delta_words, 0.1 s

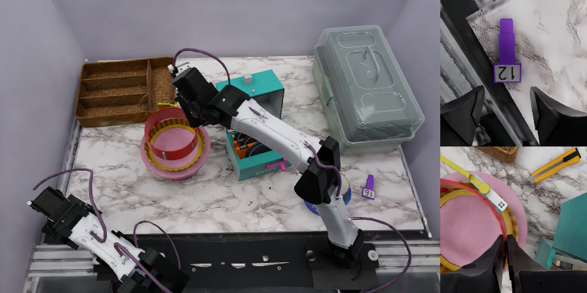R -88 745 512, -39 71 59, 83 0 55, 3. L -409 908 234, -46 86 23, 44 0 90, 55. Camera 956, -1 88 48, 100 1 0

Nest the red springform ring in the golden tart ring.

R down 7 tipnear 1 tipright 1 close 3 L right 0 open 1
